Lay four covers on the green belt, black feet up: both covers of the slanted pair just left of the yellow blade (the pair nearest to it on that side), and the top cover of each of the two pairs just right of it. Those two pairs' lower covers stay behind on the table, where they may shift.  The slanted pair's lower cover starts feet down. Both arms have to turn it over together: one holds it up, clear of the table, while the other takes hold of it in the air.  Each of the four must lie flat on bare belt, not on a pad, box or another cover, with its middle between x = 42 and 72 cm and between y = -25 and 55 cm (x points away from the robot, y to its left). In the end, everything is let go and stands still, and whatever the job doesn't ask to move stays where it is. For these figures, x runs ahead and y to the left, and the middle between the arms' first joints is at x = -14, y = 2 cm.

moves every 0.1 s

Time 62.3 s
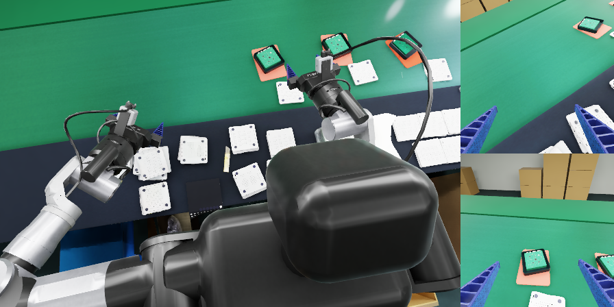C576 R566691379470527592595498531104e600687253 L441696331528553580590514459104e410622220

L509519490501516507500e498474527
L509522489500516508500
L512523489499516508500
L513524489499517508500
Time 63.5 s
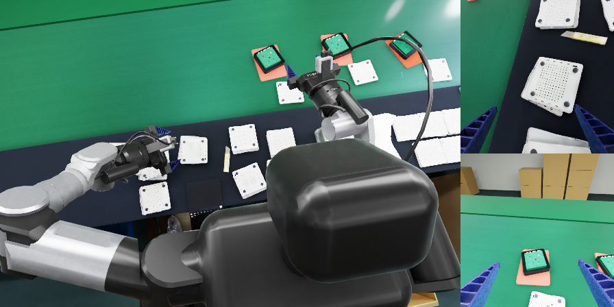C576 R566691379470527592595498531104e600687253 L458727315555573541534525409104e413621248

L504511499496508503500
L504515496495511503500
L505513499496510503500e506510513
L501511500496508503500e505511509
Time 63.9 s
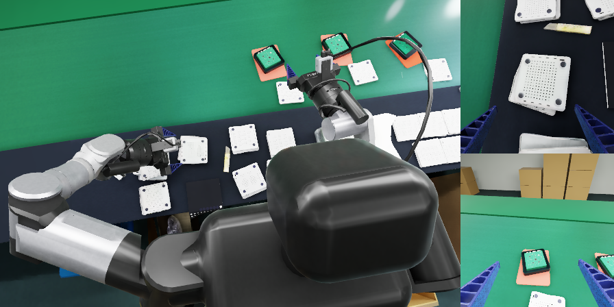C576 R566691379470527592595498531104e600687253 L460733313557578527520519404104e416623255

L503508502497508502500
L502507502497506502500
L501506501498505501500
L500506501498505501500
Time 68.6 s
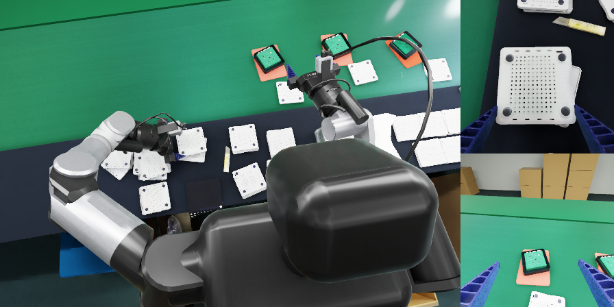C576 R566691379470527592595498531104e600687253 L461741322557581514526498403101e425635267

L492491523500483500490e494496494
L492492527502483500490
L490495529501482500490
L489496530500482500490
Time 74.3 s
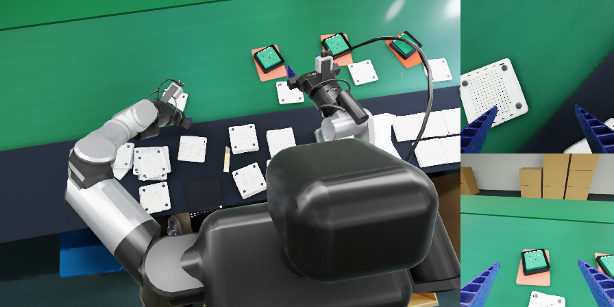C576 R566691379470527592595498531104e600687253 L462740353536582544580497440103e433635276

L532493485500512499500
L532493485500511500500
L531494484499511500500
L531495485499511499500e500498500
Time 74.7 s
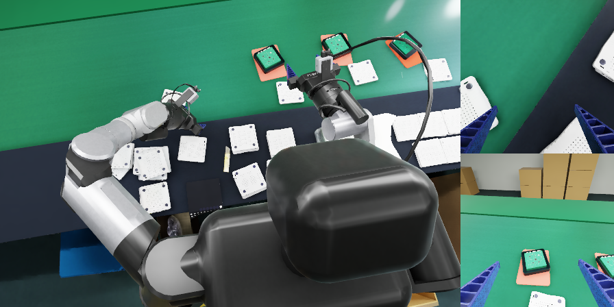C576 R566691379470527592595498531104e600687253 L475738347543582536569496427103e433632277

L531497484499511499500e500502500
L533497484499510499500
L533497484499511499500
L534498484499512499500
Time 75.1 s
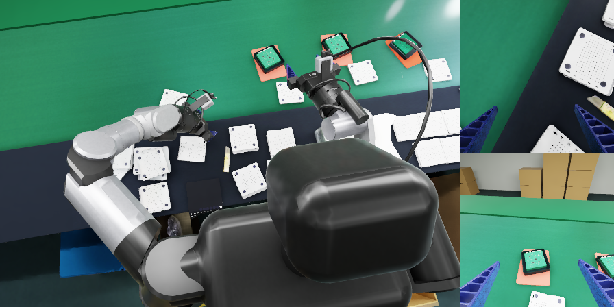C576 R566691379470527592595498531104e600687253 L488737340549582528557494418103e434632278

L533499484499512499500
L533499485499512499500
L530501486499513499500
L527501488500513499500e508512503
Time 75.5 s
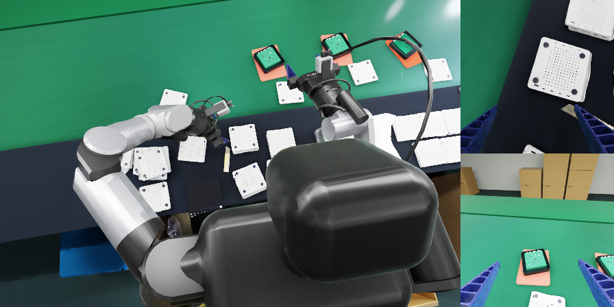C576 R566691379470527592595498531104e600687253 L501737334554582517540492409103e438634281

L521502491500510500500e506512502
L514502494499506500500
L512503496499506499500
L509504496500507499500
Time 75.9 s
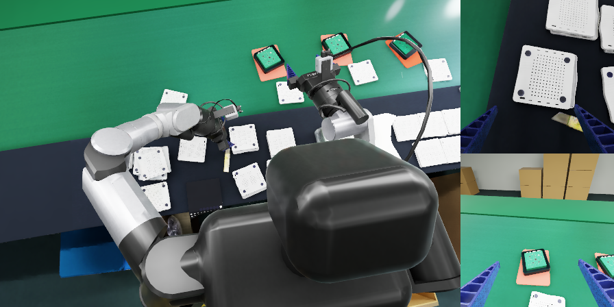C576 R566691379470527592595498531104e600687253 L507739331556582509529491405103e441638282

L509504496500507499500
L507503498500506500500
L506502498500504500500
L505502498500504499500
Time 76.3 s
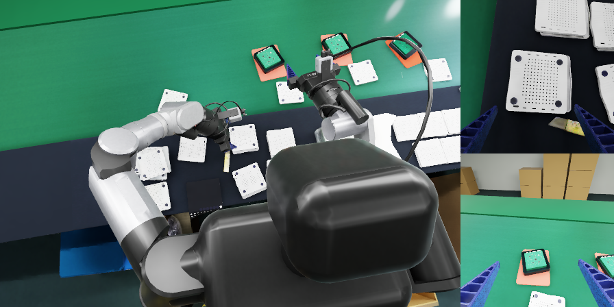C576 R566691379470527592595498531104e600687253 L510740329557582504521490403103e444641283

L504504499499506499500
L503505500499506500500
L501504501500505500500
hold
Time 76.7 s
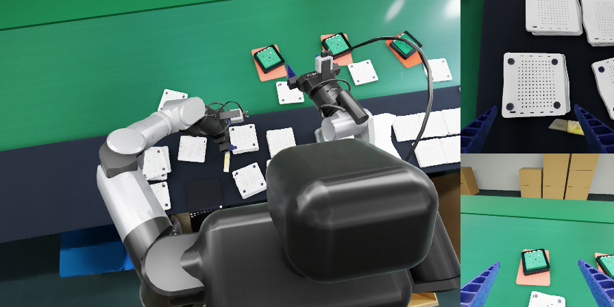C576 R566691379470527592595498531104e600687253 L511742329558582499513489401103e447644283

hold
hold
hold
L501508501501499499500
L501514501501499498500
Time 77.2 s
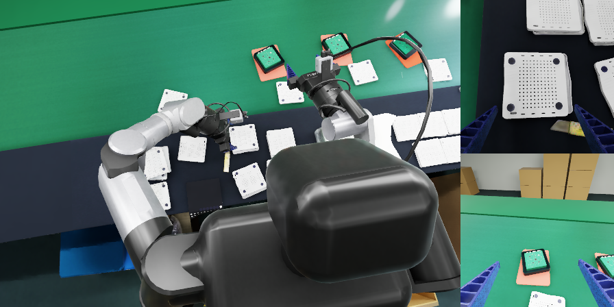C576 R566691379470527592595498531104e600687253 L512744329559581500513490401103e447645283

L500514500
L500510502
L500509501
L500506500
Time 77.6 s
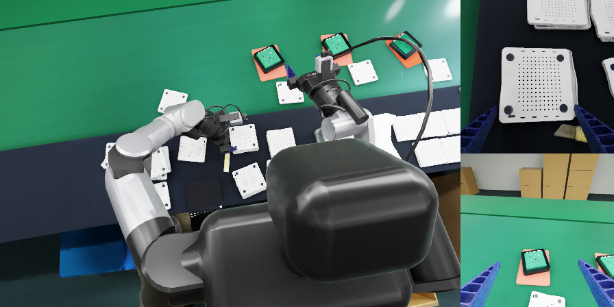C576 R566691379470527592595498531104e600687253 L512748329559581500514490401103e449649282

L500503498
L501501497502500500500
L501502496503499500500
L500503494502497500500
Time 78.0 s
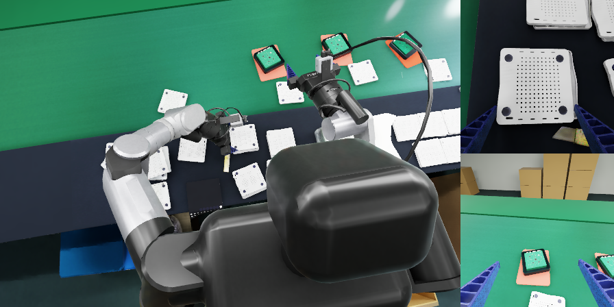C576 R566691379470527592595498531104e600687253 L513749329560580503515493401103e448649282

L501503494503497501500
L501503494504497501500
L501502495504499501500
L500502496504500501500
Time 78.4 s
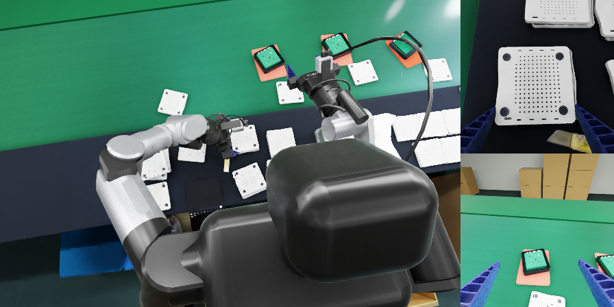C576 R566691379470527592595498531104e600687253 L513750327558581510518499402103e445648280

L500501498502500501487
L499500498500500500487
L499500500500500500490
L499500500500499500490
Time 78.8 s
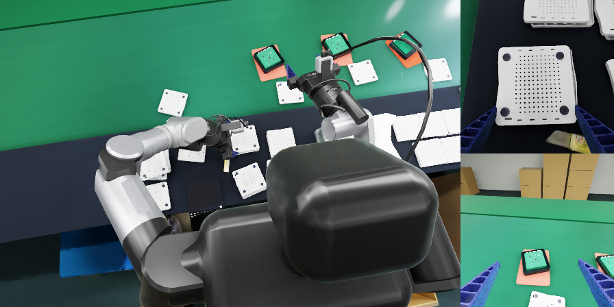C576 R566691379470527592595498531104e600687253 L513750327558581511518500402101e444647280

L499500500500500500490
hold
hold
hold
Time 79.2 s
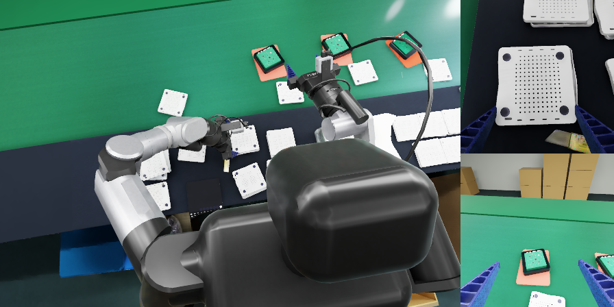C576 R566691379470527592595498531104e600687253 L513750326558581511518500402101e444647280

hold
L500494501
L500488501
L500486501500496500490
L499488501500492501490
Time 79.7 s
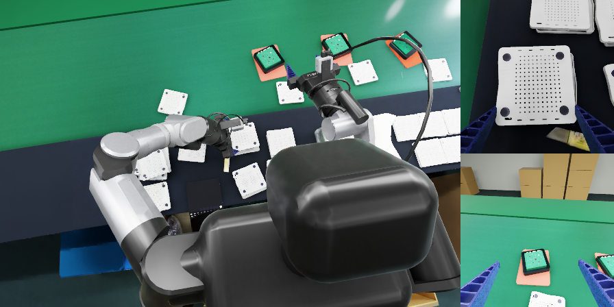C576 R566691379470527592595498531104e600687253 L512746328558581514523500403101e442642281

L492488508500488501490
L487486515500485500490
L481489522500485501490
L479493524500487501490
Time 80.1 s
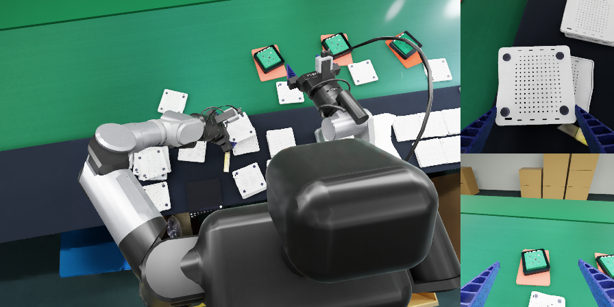C576 R566691379470527592595498531104e600687253 L507741335553581525543500410101e441635283

L483496520500490500490e495501496
L481499522500489500490e495507495
L480500525499488500490
L478500527500488501490
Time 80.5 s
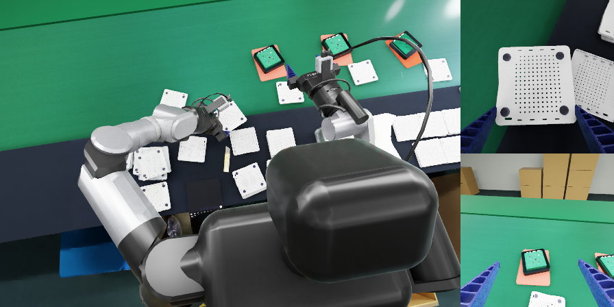C576 R566691379470527592595498531104e600687253 L498740345548581533558500418101e440636282

L480502527500488500490
L480505527500488500490e504512499
L479506525500489500490
L480508525500488500490
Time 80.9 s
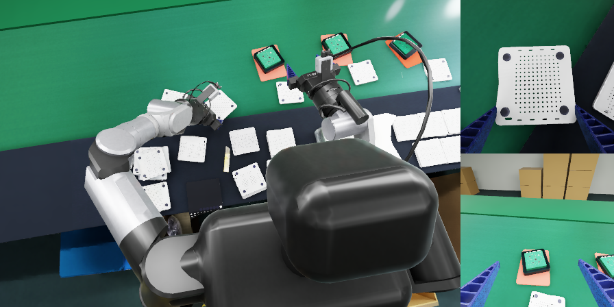C576 R566691379470527592595498531104e600687253 L490742356541581541571500429101e442640282

L480510526500487500490
L484508521499488500490
L486510516499488500490
L489512512500489501490
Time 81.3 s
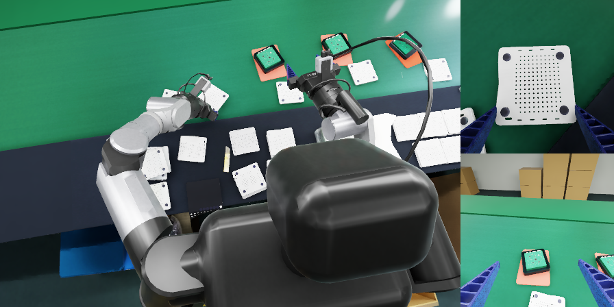C576 R566691379470527592595498531104e600687253 L483746364533581547582499443101e447644284

L491511510500491501490
L494508508500494501490
L496508505500493500490
L497509502500494500490
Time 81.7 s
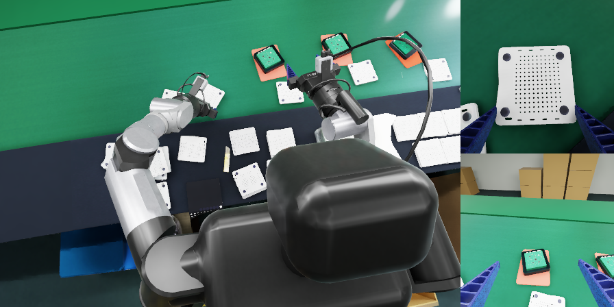C576 R566691379470527592595498531104e600687253 L481750367528582551588499453101e451646285

L498507502500496501490
L499503502
L501504500e500509496
L501505500e500513494
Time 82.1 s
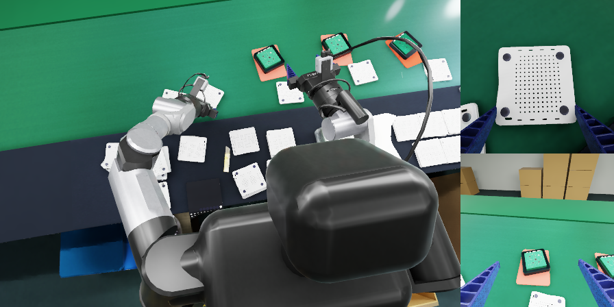C576 R566691379470527592595498531104e600687253 L480752367525582552589501455101e453648285

L501507499
L501506501
L501504500
hold
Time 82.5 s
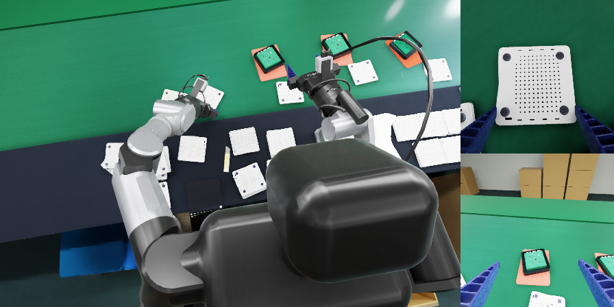C576 R566691379470527592595498531104e600687253 L480753367526582552589500455101e453651283

hold
hold
L501500499500500500514
L501499499
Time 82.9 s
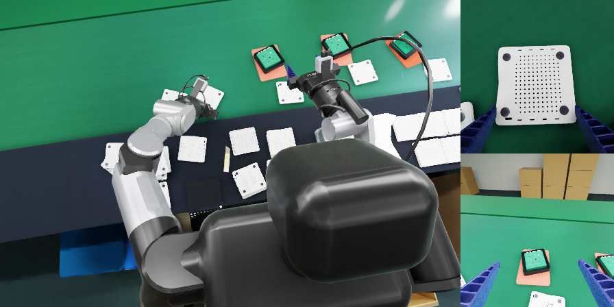C576 R566691379470527592595498531104e600687253 L481754367526582551590500455102e453651283

Re514497502 L501494499
Re518496503 L499488501
R499501499498499501500 L499487501500504500500
R499501499496499503500 L500489499499508501500
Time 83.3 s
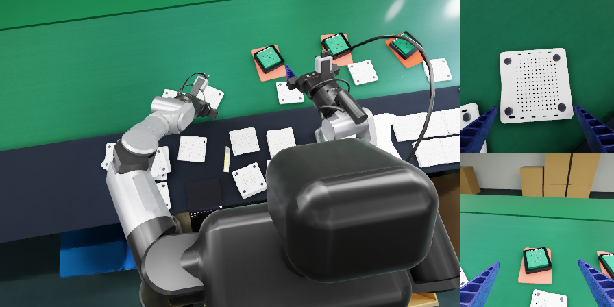C576 R565691379469528591595500532104e604686254 L481750367527582550587501451103e450647284

R502498497493499505500 L498487493497511502500
R502497494491499507500e526491511 L495483489497515503500
R502495491491499508500e527490508 L493482483497517502500
R500497488491498507500 L493484478497517502500
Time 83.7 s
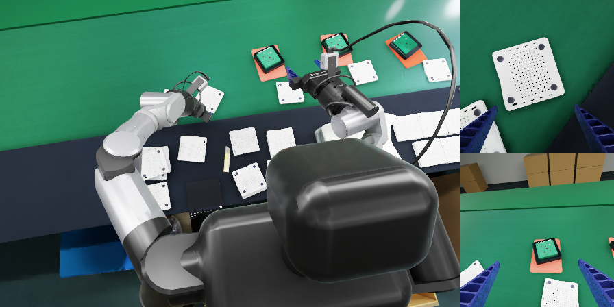C576 R565691375463537585593515534104e610684257 L478743361534586539574502432103e444644282

R502496486491498507500 L490488472497517502500
R503496484491499507500 L490488469497518502500
R504497482491500507500 L488491468497517502500
R503498481491499507500 L489492468497516502500
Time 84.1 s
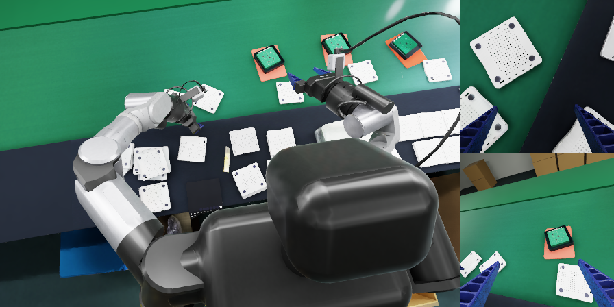C576 R564690368455543579589530535104e614682257 L473739348539589525553501415103e436640277

R504499488494500504500 L494496478498510502500
R504499487493500504500 L494497479498510502500
R503499481491500506500 L490497470497515502500
R505499488494501504500 L490498479498510501500
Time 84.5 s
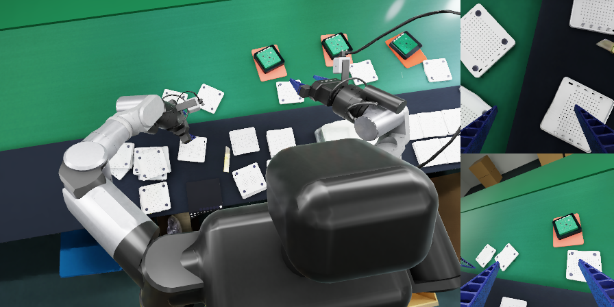C576 R565689361450546573586540533104e617681256 L469738337540590515538499407103e431637274

R503500487493500504500 L493500480498511501500
R503499480490499506500 L491500472498516503500
R504498479490500507500 L488503471497517503500
R504499481490500506500 L491505474497516503500
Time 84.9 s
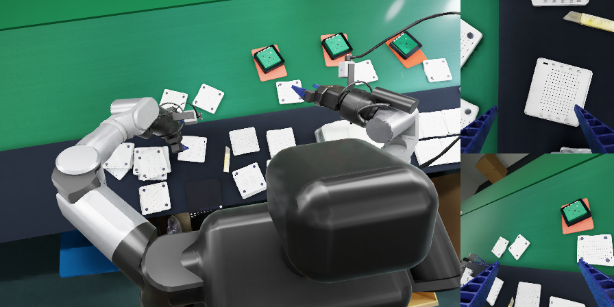C576 R564688353443549566580552530104e620680254 L465739327539592503516497401103e429636272

R504501488493500503500 L494504485498509502500
R504500490494501503500 L495505489498510502500
R502501487492500505500 L494508489497513503500
R504501490493500504500 L496508491498511502500
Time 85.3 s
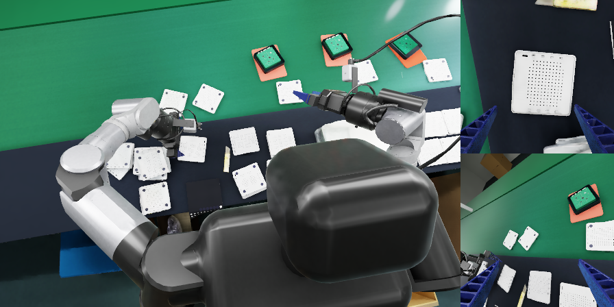C576 R564687348438550560575560528104e622680253 L463741322536593494499494400103e430637273

R505502492492501503500 L497505496499507502500
R504503493492501503500 L497504498499505502500
R504502494493501503500 L499504499499505501500
R503502495494501502500 L498504499499504501500
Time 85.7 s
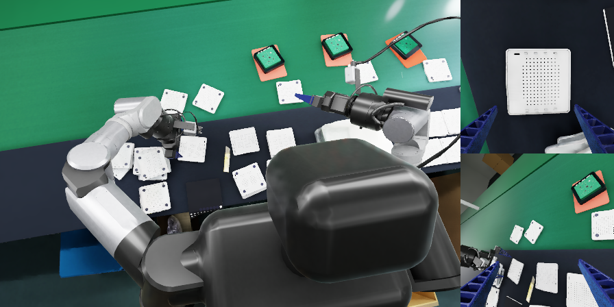C576 R564686344434551556571566524104e623679253 L463743321534594490491492401103e432639274

R503502495492500503500 L499502500
R503502495490500505500
R505502498492501504500
R504503499493501502500
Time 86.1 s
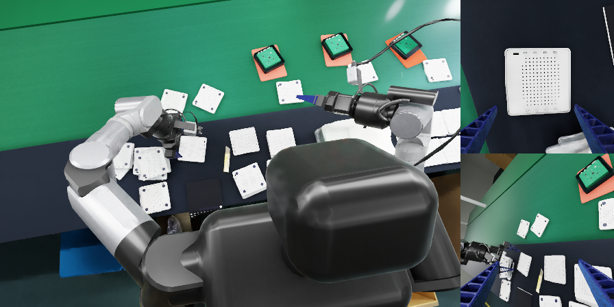C576 R564686342429551549566573519104e624678254 L462743321534594489491492401103e433639275

R503503500493501502500
R503503501495501501500
R504503502497502499500
R504503502498502499500
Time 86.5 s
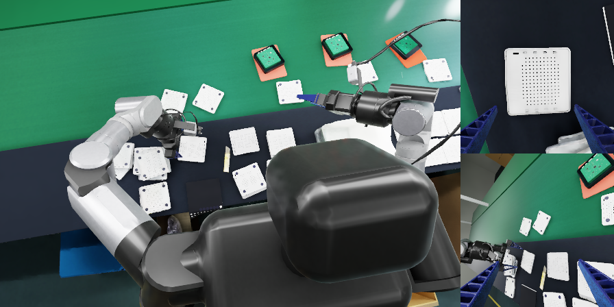C576 R564686342428551547564575517104e624678255 L462743321533594489490492401103e433639275

R504503501
R503503501498502499500
R502502501
hold
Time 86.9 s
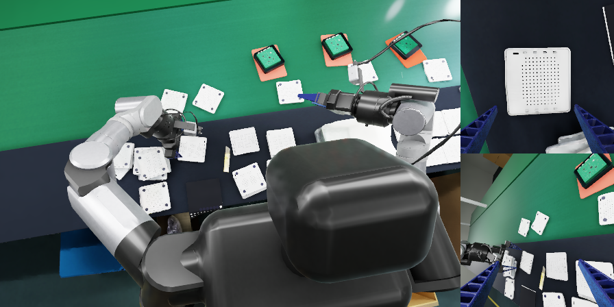C576 R565687342429552548565575515104e625677255 L462743321533594489490492401103e433639275

hold
hold
hold
L498508498500499499500
L497515497
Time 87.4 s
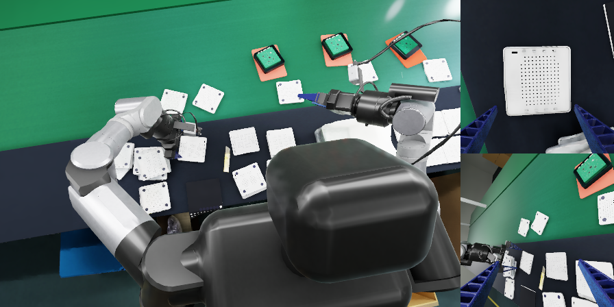C576 R565687342429552548565575515104e625677255 L462745320534594489490492401103e433640275

L497515497
L499511500
L500509502
L501507502
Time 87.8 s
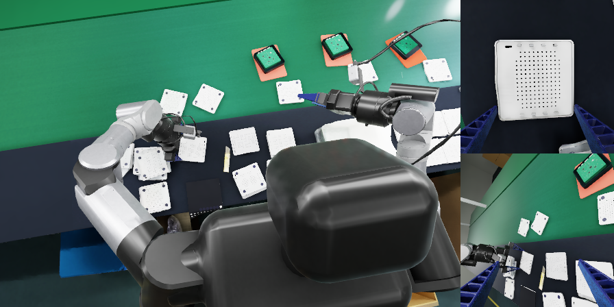C576 R565687342429552548565575515104e625677255 L461750320534594489490492401103e435644274

L501503500
L501501498501499499500
L501501495502498499500
L501501494503497499500
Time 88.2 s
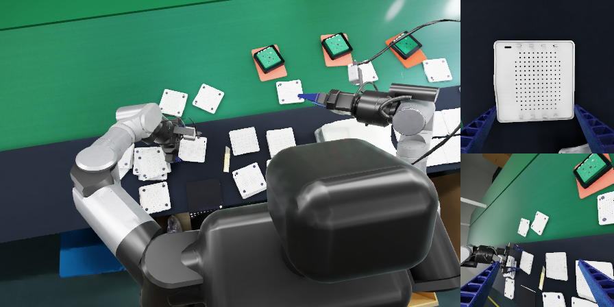C576 R565687342429552548565575515104e625677255 L461751319535593492492494400103e433643273

L501502494503497499500
L501502494503497500500
L501502496503497500500
L502502497
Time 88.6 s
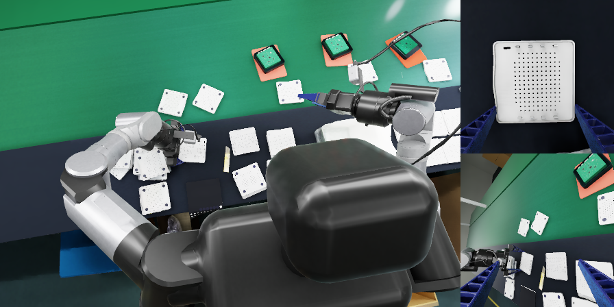C576 R565687342429552548565575515104e625677255 L462751318535594497495499400103e429642270

L500501498501499500487
L499500499500499500487
L500500499500499500490
L500500499500499500491
